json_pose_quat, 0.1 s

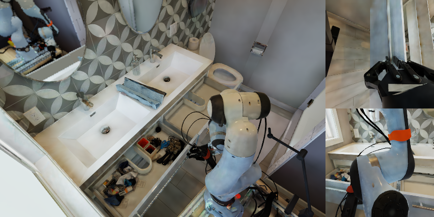R 286 -84 -109, 53 50 -68, 74 11 66, 21. Camera -9 426 1043, 48 -43 -76, -67 -74 0
{"arm": {"position": [0.286, -0.084, -0.109], "rotation": [0.073, 0.539, 0.741, 0.393], "gripper": 0.021}}

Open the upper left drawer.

{"arm": {"position": [0.285, -0.084, -0.107], "rotation": [0.075, 0.543, 0.740, 0.389], "gripper": 0.030}}
